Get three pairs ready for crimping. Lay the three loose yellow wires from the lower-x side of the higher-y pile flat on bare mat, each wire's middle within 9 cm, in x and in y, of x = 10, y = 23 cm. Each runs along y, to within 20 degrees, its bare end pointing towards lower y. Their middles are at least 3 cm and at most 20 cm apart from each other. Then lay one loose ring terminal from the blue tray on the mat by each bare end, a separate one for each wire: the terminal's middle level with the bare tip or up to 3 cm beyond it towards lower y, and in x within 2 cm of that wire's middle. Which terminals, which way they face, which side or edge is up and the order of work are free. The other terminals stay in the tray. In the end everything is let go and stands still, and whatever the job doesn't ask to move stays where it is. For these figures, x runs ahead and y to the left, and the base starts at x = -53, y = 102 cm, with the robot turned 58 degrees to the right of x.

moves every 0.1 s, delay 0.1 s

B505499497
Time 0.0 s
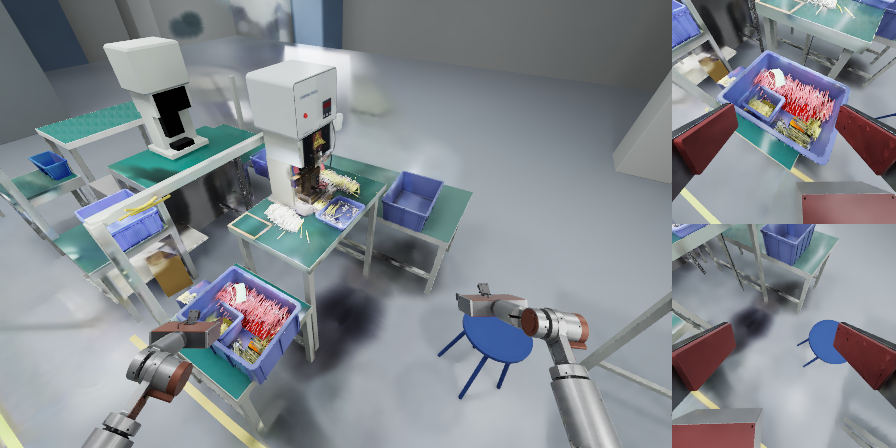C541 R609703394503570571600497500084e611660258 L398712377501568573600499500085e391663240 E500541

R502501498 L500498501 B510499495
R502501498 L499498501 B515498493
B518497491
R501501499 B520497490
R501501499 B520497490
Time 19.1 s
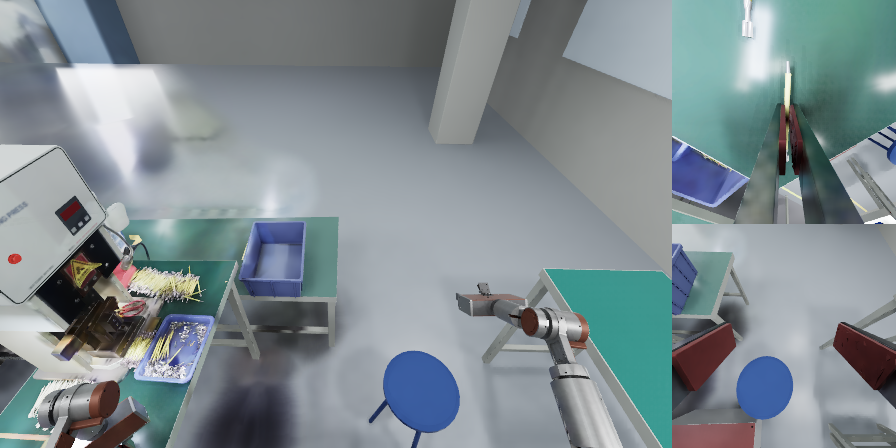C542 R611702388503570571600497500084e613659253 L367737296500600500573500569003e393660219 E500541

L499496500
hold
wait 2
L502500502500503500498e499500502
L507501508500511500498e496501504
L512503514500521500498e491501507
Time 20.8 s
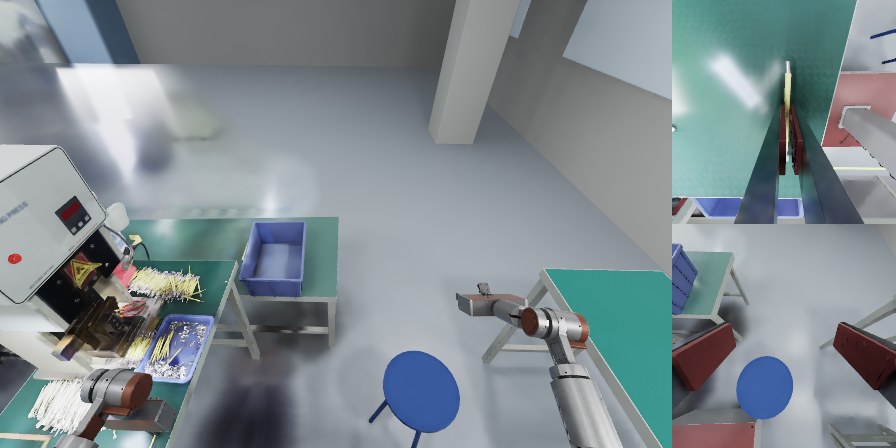C542 R611702388503570571600497500084e613659253 L379740305500600499600500497003e384660225 E500541

hold
L500500500500500500514
L500500500500500500514
L500500500500500500506
hold
hold
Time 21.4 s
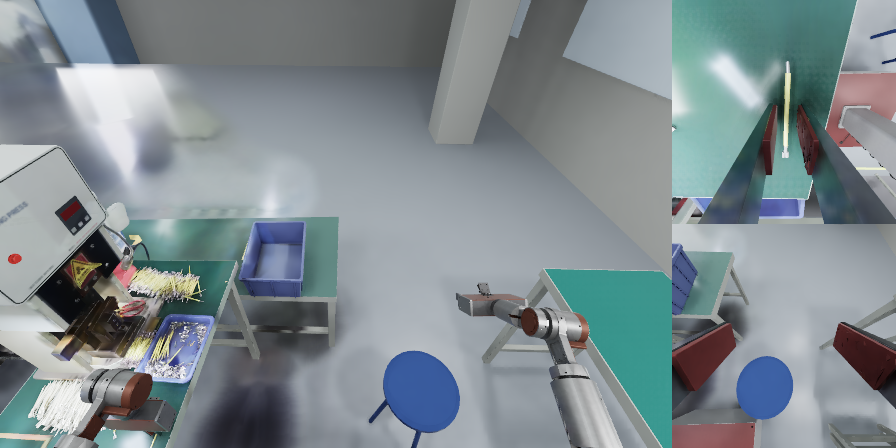C542 R611702388503570571600497500084e613659253 L379740306500600499600500497016e384660225 E500541

hold
L499496498
L498492495
L499494496
hold
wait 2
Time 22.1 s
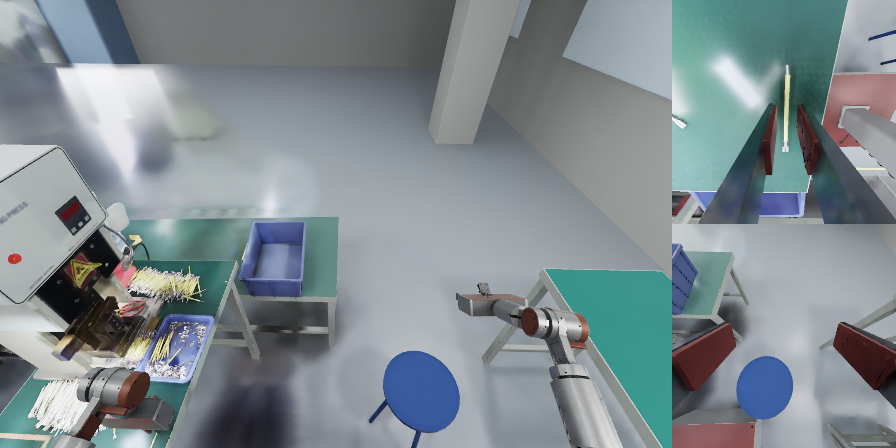C542 R611702388503570571600497500084e613659253 L378738305500600499600500498016e383660227 E500541

L488501503500495500500e499500504
L461501510500481502500e498500514
L435501515500467502500e498500525
L428499514501461500500e499499531
L439498509501463499500e499499529
L463499505501475498500e499499520
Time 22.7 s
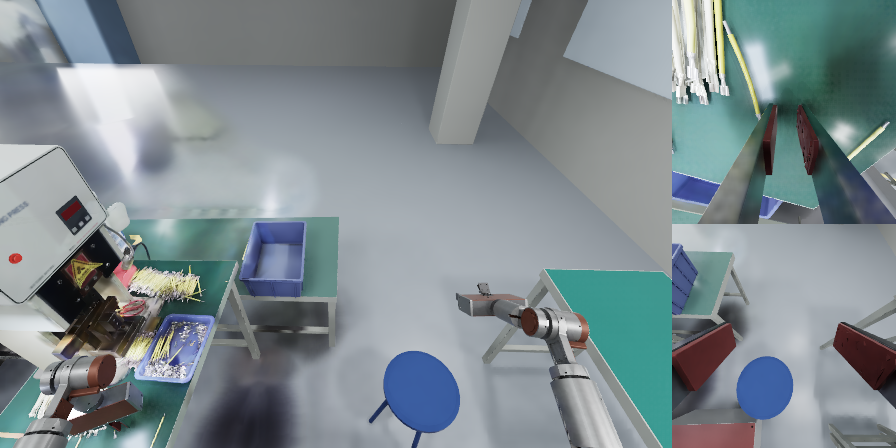C542 R611702388503570571600497500084e613659253 L350739309499600498586502550016e383660233 E500541

L486499503501490499500e500499509
L497500501
hold
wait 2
L500503501e499500502
L498508503e498499504
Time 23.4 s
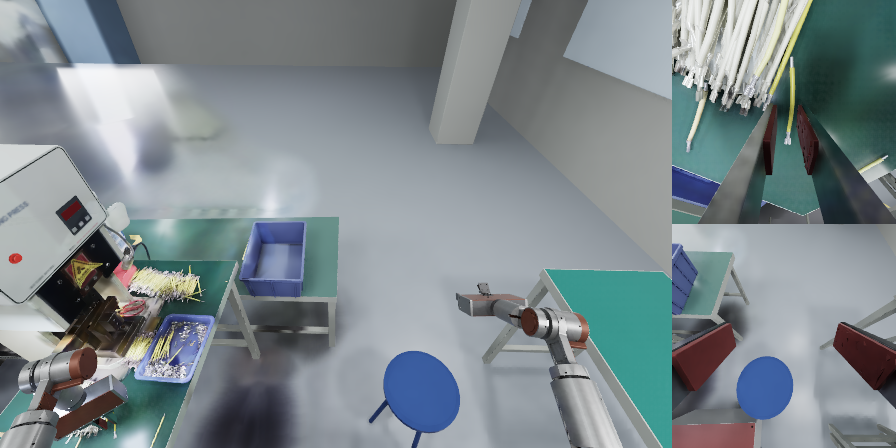C542 R611702388503570571600497500084e613659253 L346739310500600499581501558016e382659237 E500541

L497509504e497499505
L499505502e499500503
hold
L498502510e499500505
L498502510e499500506
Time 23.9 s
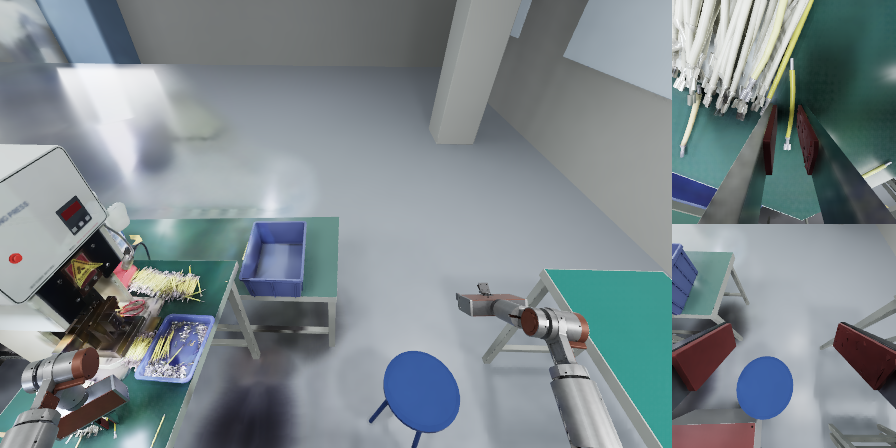C542 R611702388503570571600497500084e613659253 L346740309500600498581501559016e382659238 E500541

L500500504e499500502
L498502514503502500500e499500507
L498502513503502501500e500500505
L499499507e499500504
L497502522504502501500e499500510
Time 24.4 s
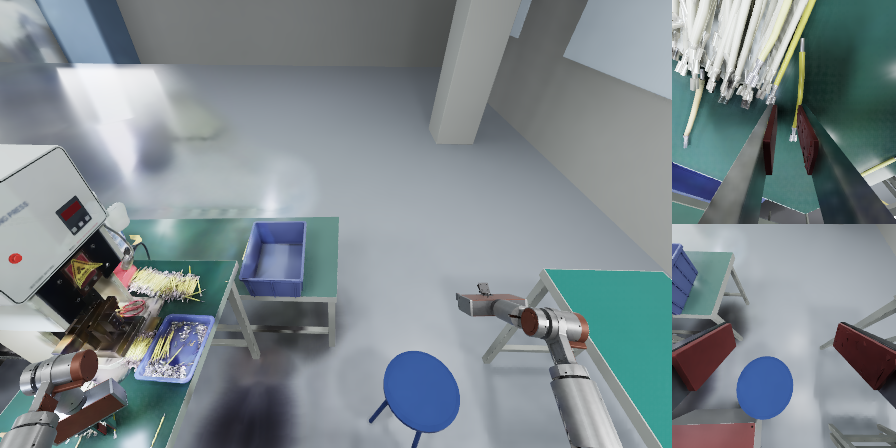C542 R611702388503570571600497500084e613659253 L347740306501600495581502558016e382659237 E500541

L497502525505502501500e500500511
L497502527506501501500e500500512
L497501530506500501500e500500513
L498502531506500501500e500500514
L498508522505499501500e500500510
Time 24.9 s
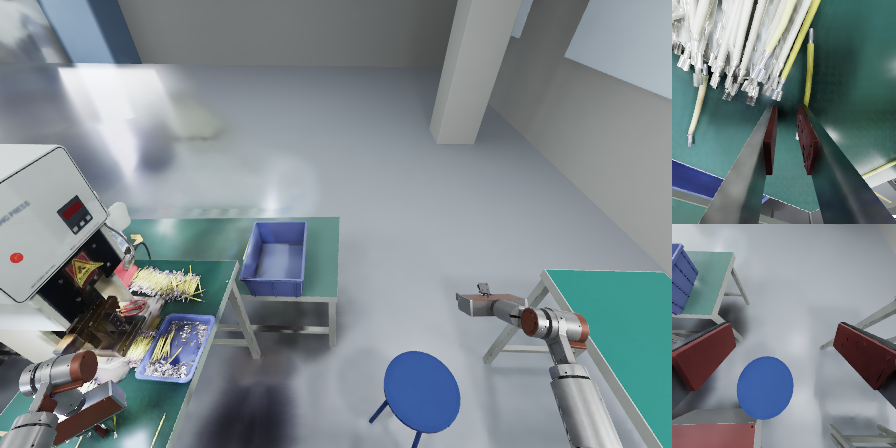C542 R611702388503570571600497500084e613659253 L346740304501600493582503557016e382659238 E500541

L498504540509499501500e501500516
L499502528506499501500e500500511
L500500541509499501500e501500517
L500499518504500500500
L500500503
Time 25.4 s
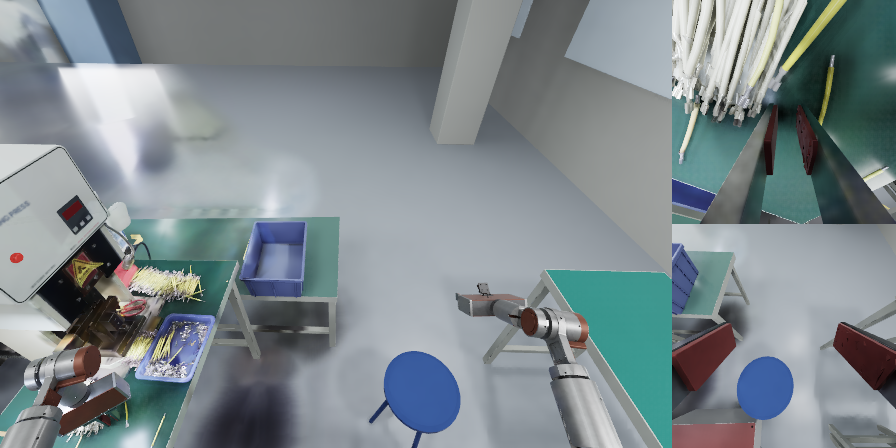C542 R612702388503570571600497499084e613659252 L346740313500600500582500557015e382659239 E500541

hold
hold
hold
L500495497
L499489495
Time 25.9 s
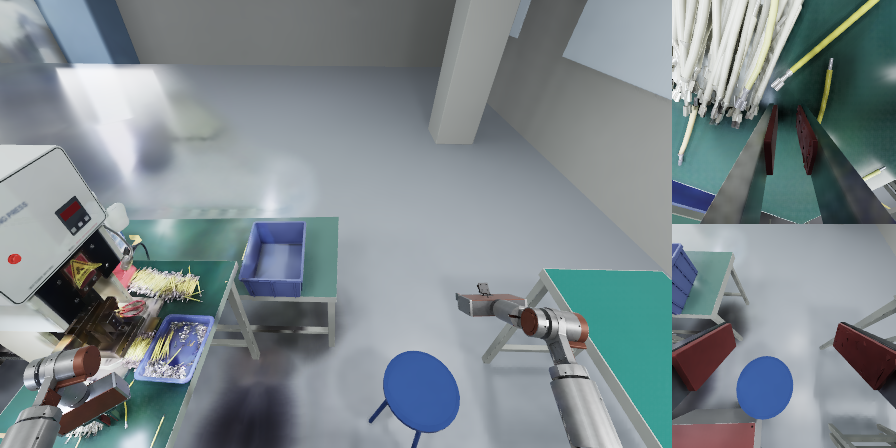C542 R611702388503570571600497500084e613659253 L346740312500600500582500558015e382659239 E500541

L498491495
L499497498
hold
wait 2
L506501505e505501505
L517502515e514502514
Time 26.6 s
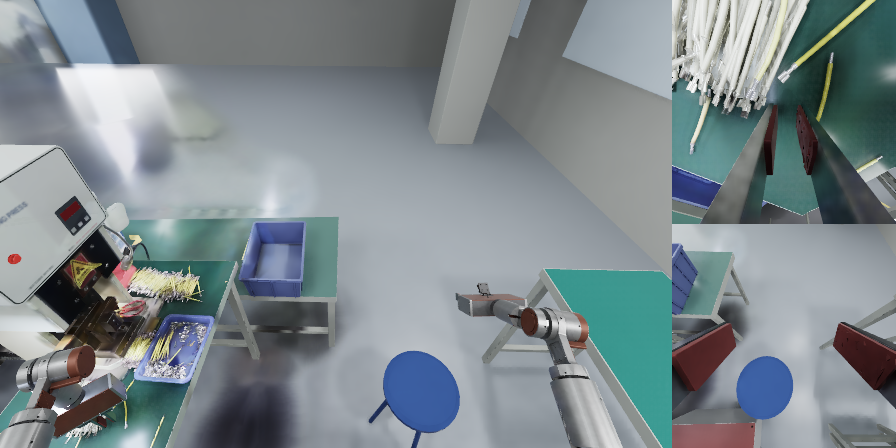C542 R611702388503570571600497500084e613659253 L347738311500600499582501558015e383659239 E500541

L520502518e516502516
L511500511e508501509
L503500503
hold
hold
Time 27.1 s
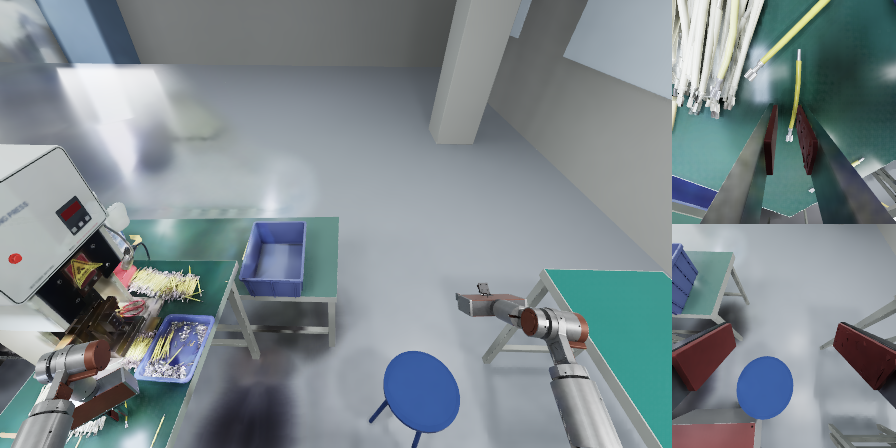C542 R611702388503570571600497500084e613659253 L351738314500600499582500558015e386660242 E500541

hold
L499503503500501500500e498500503
L499508510500504500500e494498508
L499509511500505500500e493498509
L499504506500503500500e497499505
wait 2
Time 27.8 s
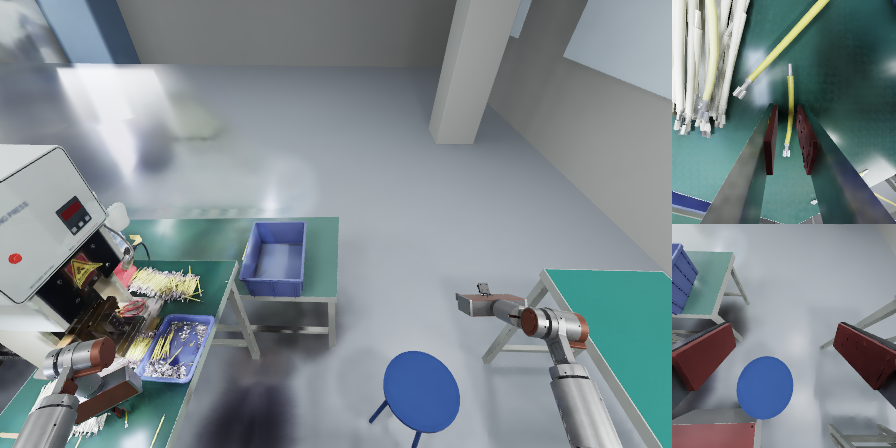C542 R611702388503570571600497500084e613659253 L351741317500600499584501554015e385659244 E500541

hold
hold
L500500500500500500485
L500500500500500500485
hold
hold
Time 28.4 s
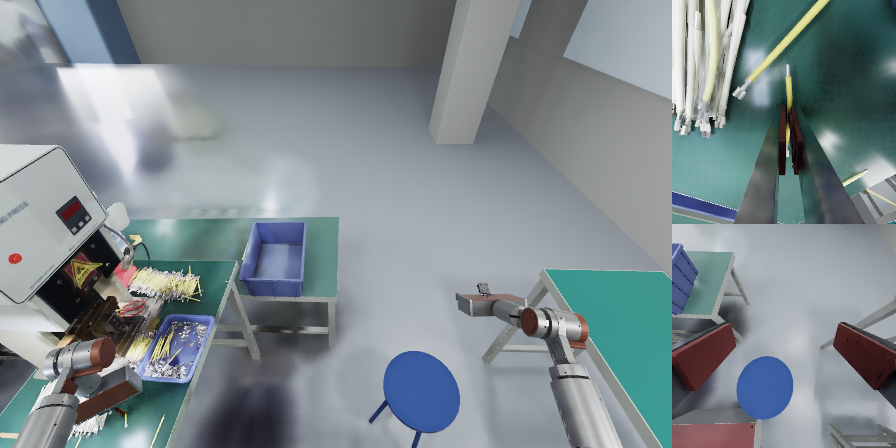C542 R611702388503570571600497500084e613659253 L351741317500600499584501554003e385659244 E500541

hold
L500495498
L499489497
L499487496
L499491497
L500497499
hold
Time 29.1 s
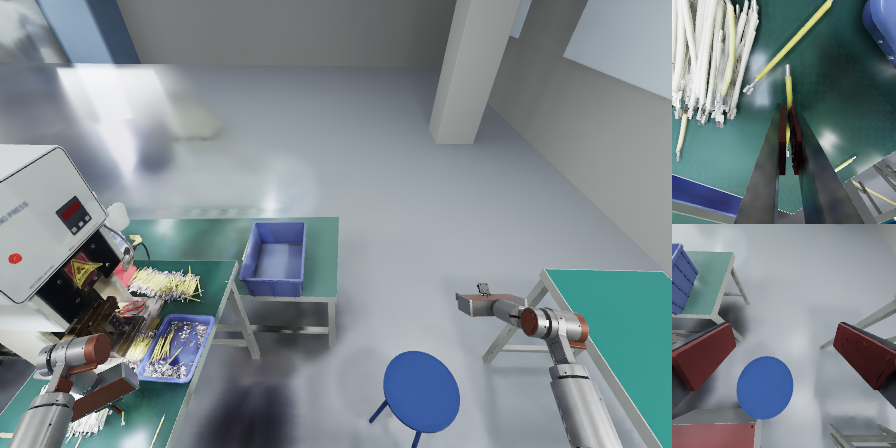C542 R611702388503570571600497500084e613659253 L351736317500600499585500553003e385659243 E500541

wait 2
L504501497500505500498e500501495
L515504490500517501498e501502483
L529507482500530501498e501503470
L538509476499535500498e502502464
L539508475499532499498e502501467
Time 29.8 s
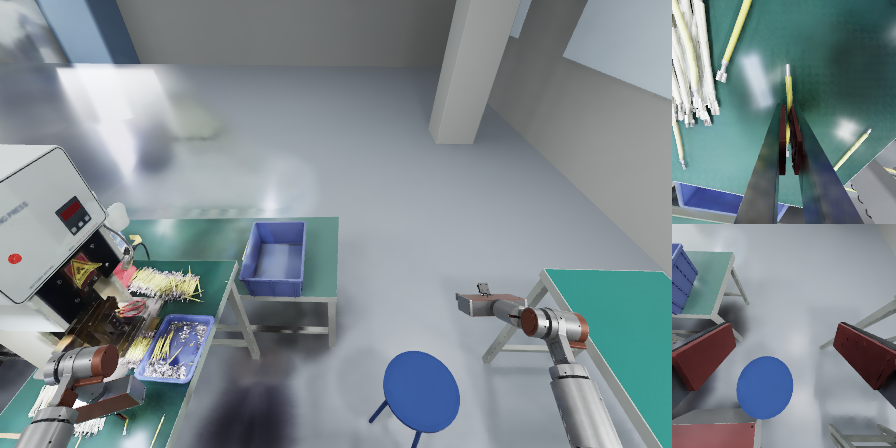C542 R611702388503570571600497500084e613659253 L361738311499600499598501517003e385660235 E500541

L528505482500521499498e502500476
L511502492500508500498e501500489
L502501498
hold
hold
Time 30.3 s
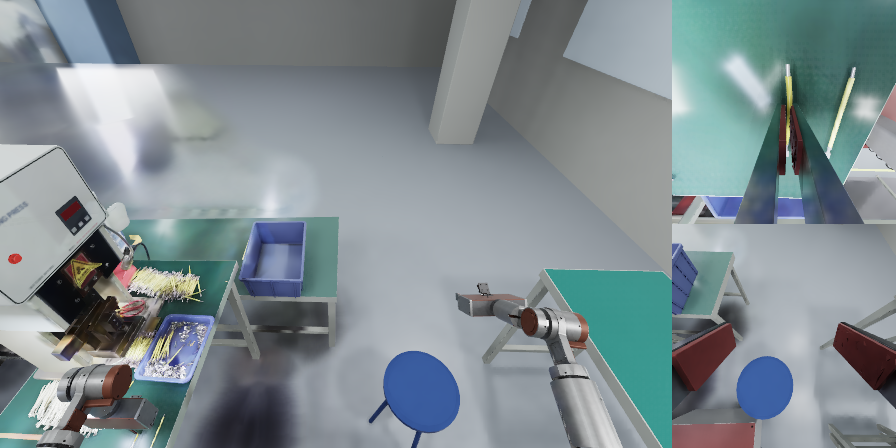C542 R611702388503570571600497500084e613659253 L367740306500600499600500499003e385660227 E500541

hold
L500500501500500500514
L500500501500500500514
L500500500500500500506
hold
hold
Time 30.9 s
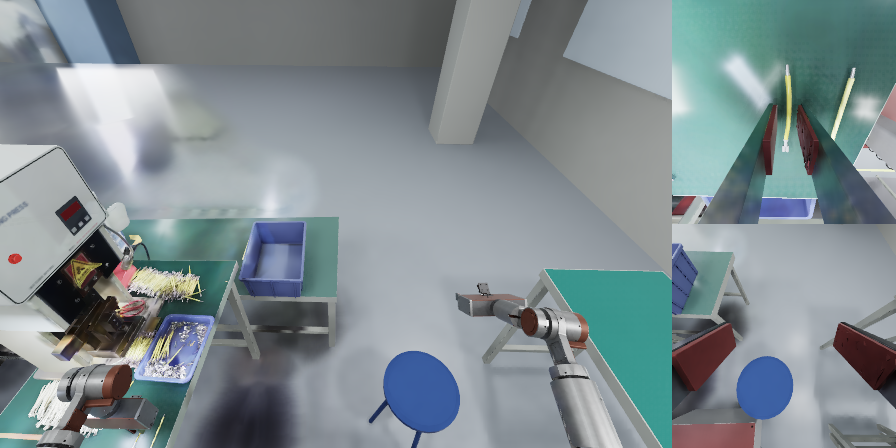C542 R611702388503570571600497500084e613659253 L367739306500600499600500499016e385660227 E500541

hold
L499496498
L498492495
L499495496
hold
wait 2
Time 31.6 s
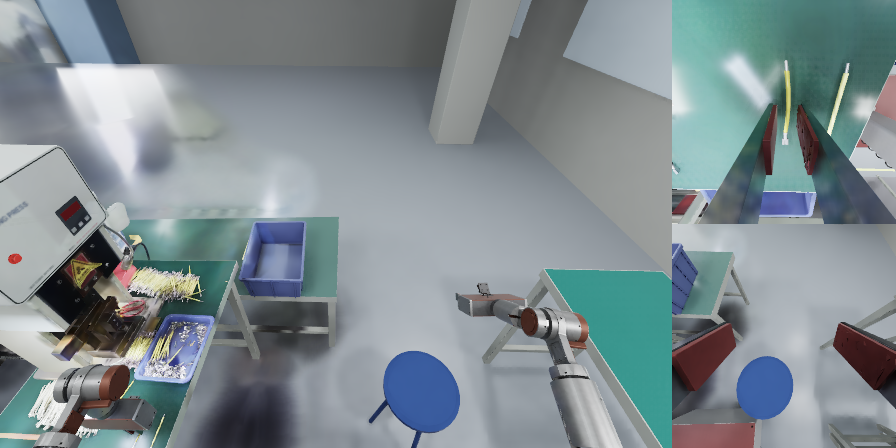C542 R611702388503570571600497500084e613659253 L367738305500600499600500499016e383660230 E500541

L492501506e497500507
L473503520500501501500e490499525
L453503534e483497543
L445500543e480493553
L451496540501499499500e481491550
L468495527e487492534
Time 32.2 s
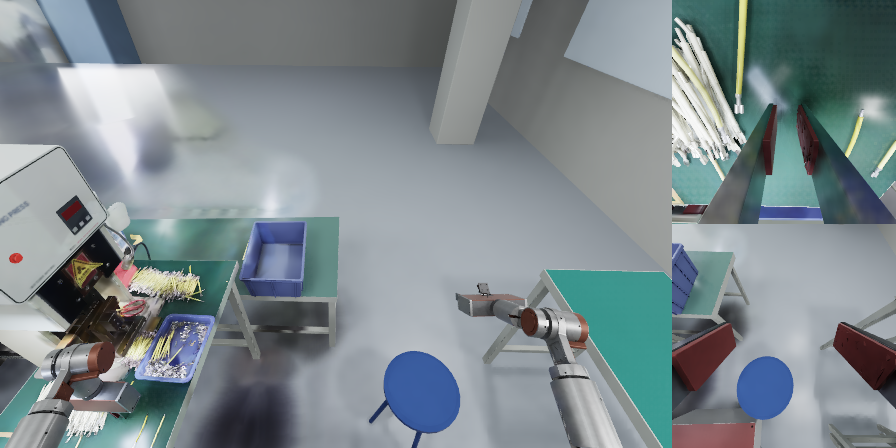C542 R611702388503570571600497500084e613659253 L346739319500600498600500497016e379658242 E500541

L487497512e495496515
L498499503
hold
hold
hold
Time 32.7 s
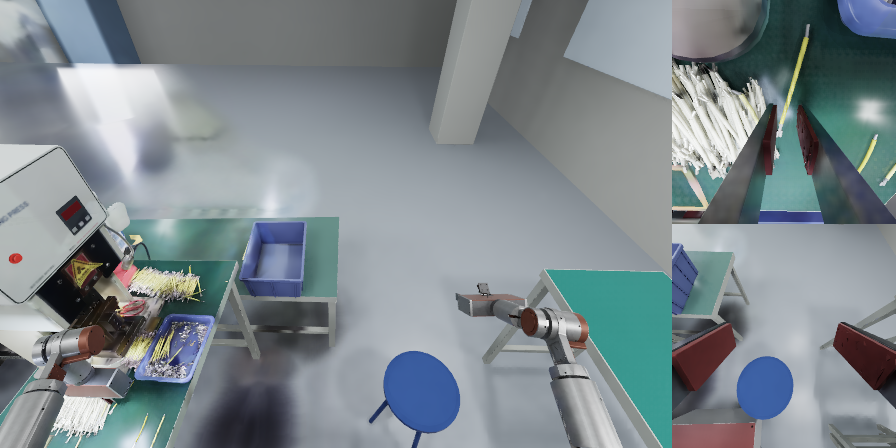C542 R611702388503570571600497500084e613659253 L343738324500600500600500498016e376657250 E500541

L499503502e499499503
L498508506500503500500e496498506
L499508506500504500500e496498506
L499504503e498499503
hold
hold
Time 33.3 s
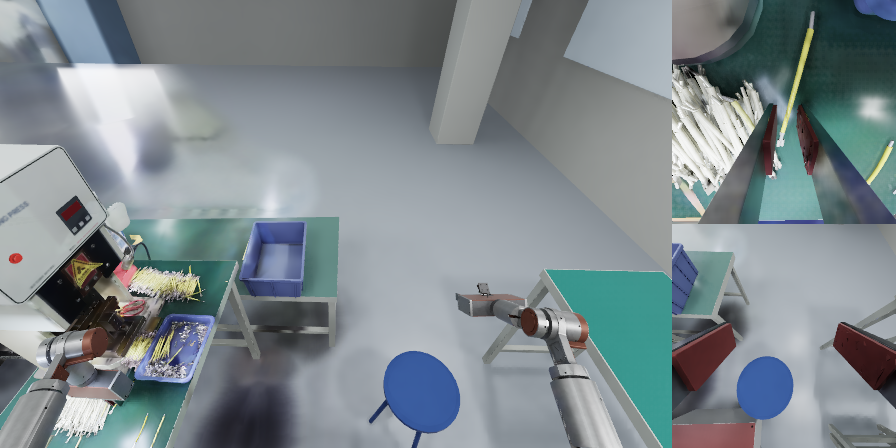C542 R611702388503570571600497500084e613659253 L342741324500600499600500495016e375656250 E500541

hold
hold
L500500501500500500484
L500500501500500500484
hold
hold
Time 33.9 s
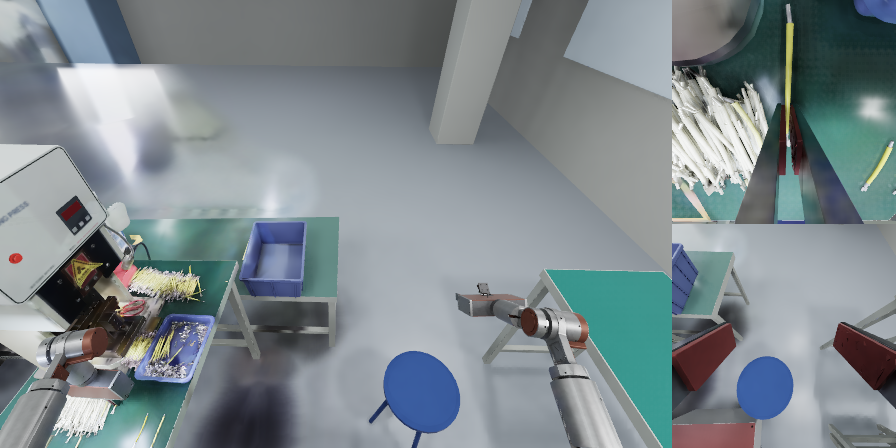C542 R611702388503570571600497500084e613659253 L342741324500600499600500495003e375656250 E500541

hold
L500494498
L499489496
L499487496
L499491497
L500497498
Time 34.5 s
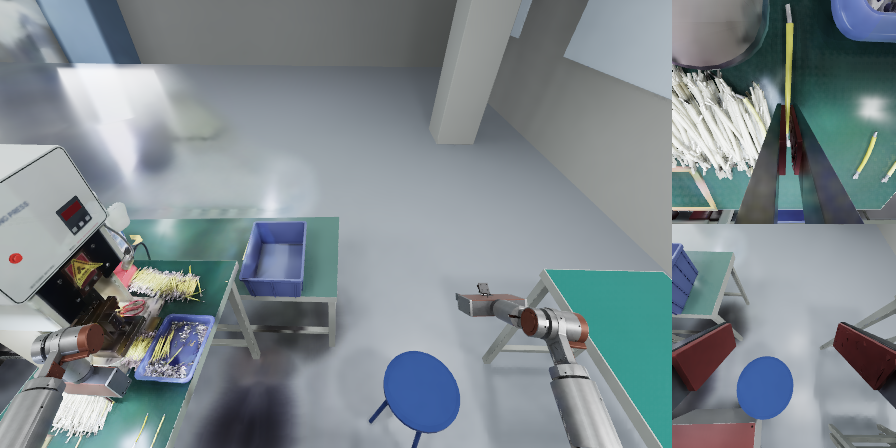C542 R611702388503570571600497500084e613659253 L342736324500600500600500495003e375656249 E500541

hold
hold
hold
L508504488e507504488
L527510460e525511460
L539512436499498500498e539512438
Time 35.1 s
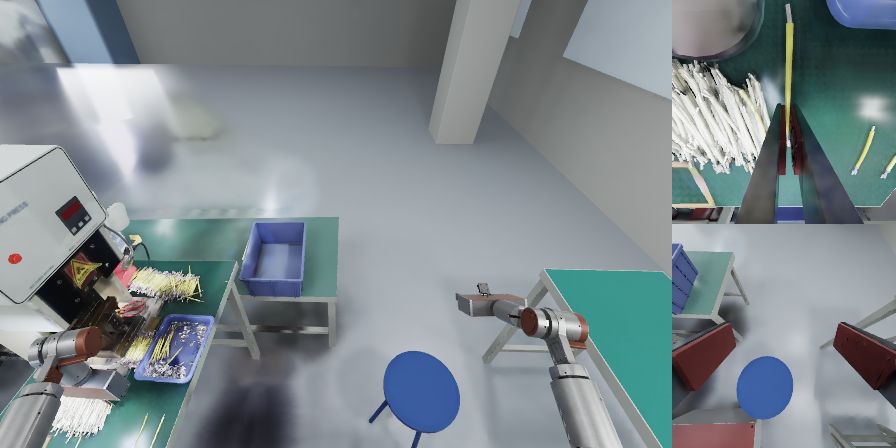C542 R611702388503570571600497499084e613659253 L347737318500600500600500494003e378658244 E500541

L531508442e533507447
L513503472e515502475
L503501493
hold
hold
